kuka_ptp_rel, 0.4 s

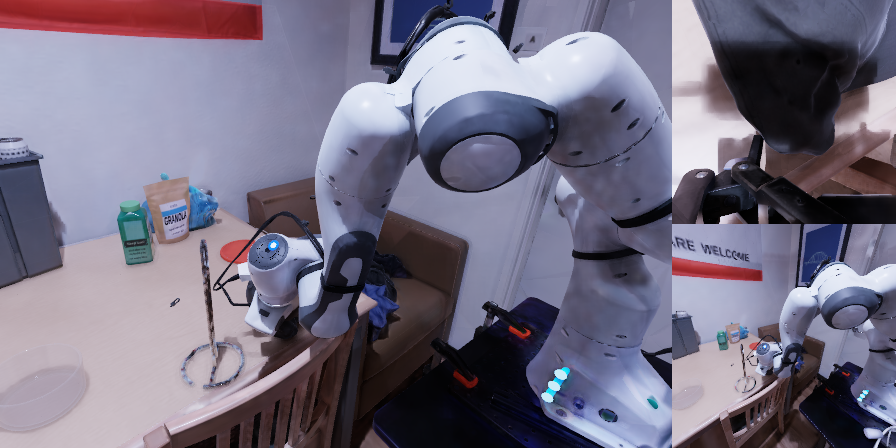R joints 69 55 -35 -120 -12 167 -102, 520 230 49, 35 -36 -86, -39 -89 21, 88. Camera -77 633 652, 68 -60 -42, -64 -77 6

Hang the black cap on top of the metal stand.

PTP_REL {A1 0.02, A2 1.70, A3 0.33, A4 3.31, A5 1.50, A6 -2.47, A7 2.75}
GRIP(87.5)
